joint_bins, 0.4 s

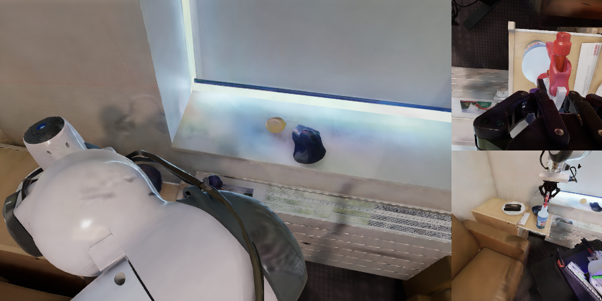R joints 9 -3 2 -139 -3 137 50, 476 87 247, 4 -1 -100, 63 77 2, 18. Camera 9 -3 988, 53 -30 -79, -49 -87 0

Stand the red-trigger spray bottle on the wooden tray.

126 128 129 128 128 128 128 1
